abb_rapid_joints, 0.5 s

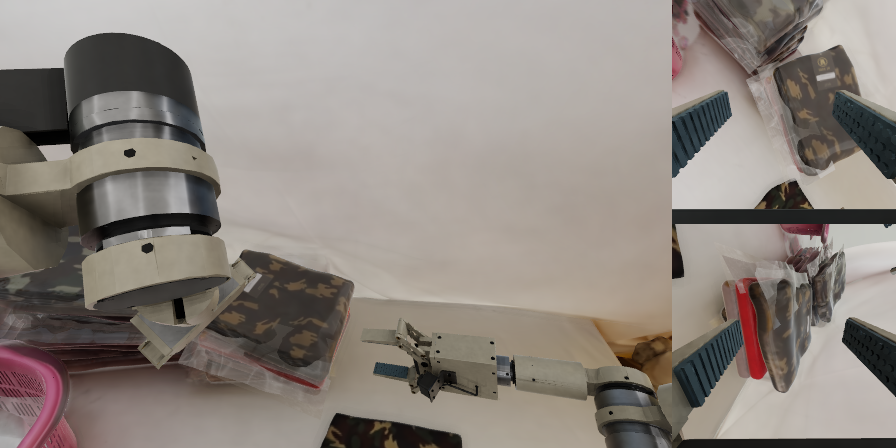R joints -121 -79 -65 94 100 44 94, 692 -53 161, 32 90 -29, 9 28 96, 76. L joints -74 106 16 -57 92 -92 58, 680 173 279, 54 30 -78, 72 -64 26, 76. Base. Camera 408 1 627, 80 0 -60, 0 -100 0
T_ROB_R: MoveAbsJ [-121.0,-79.3,-64.7,94.2,100.4,44.4,94.2], vmax, fine, tool0;
T_ROB_R: g_MoveTo 75.6;
T_ROB_L: MoveAbsJ [-74.3,106.2,16.1,-56.6,92.2,-91.6,58.3], vmax, fine, tool0;
T_ROB_L: g_MoveTo 75.6;
Set_base [0.0,0.0,0.0];

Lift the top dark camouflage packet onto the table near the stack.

Set_base [24.7,7.1,-0.7];
